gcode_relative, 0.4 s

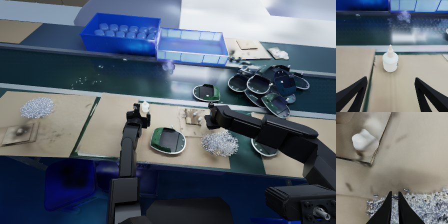R 492 -89 39, 4 2 -100, 6 -100 -1, 9. L 560 297 99, 90 -16 -41, -17 -99 0, 74. Camera 91 206 775, 57 -6 -82, -5 -100 5

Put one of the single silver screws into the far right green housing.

T1 G91 G1 X13.8 Y-53.2 Z14.5 A-0.4 B-0.9 C-4.1 S2.4
T2 G91 G1 X0.0 Y0.0 Z0.0 A0.0 B0.0 C0.0 S74.5
